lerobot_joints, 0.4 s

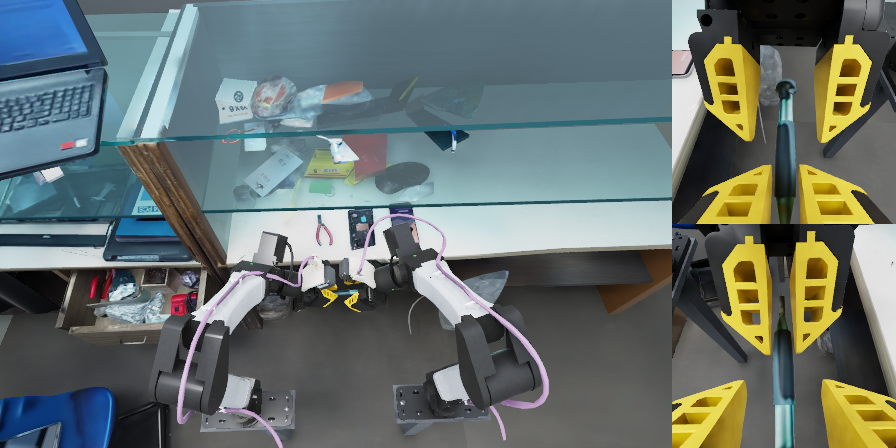R joints 16 81 46 -34 -49 -62, 232 -23 92, 1 79 -61, 100 -3 -1, 44. L joints -14 83 43 -28 57 63, 232 16 93, -1 -86 -51, -100 0 2, 13. Camera -132 -1 956, 54 0 -84, -4 -100 -3
{"right_j1.pos": 16.4, "right_j2.pos": 80.8, "right_j3.pos": 45.9, "right_j4.pos": -34.4, "right_j5.pos": -48.9, "right_j6.pos": -62.5, "right_grip.pos": 47, "left_j1.pos": -14.4, "left_j2.pos": 82.8, "left_j3.pos": 43.3, "left_j4.pos": -28.4, "left_j5.pos": 56.5, "left_j6.pos": 62.6, "left_grip.pos": 14}

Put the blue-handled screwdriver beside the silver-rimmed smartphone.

{"right_j1.pos": 16.4, "right_j2.pos": 80.8, "right_j3.pos": 45.8, "right_j4.pos": -34.3, "right_j5.pos": -48.9, "right_j6.pos": -62.4, "right_grip.pos": 28, "left_j1.pos": -14.4, "left_j2.pos": 82.8, "left_j3.pos": 43.3, "left_j4.pos": -28.4, "left_j5.pos": 56.5, "left_j6.pos": 62.6, "left_grip.pos": 7}
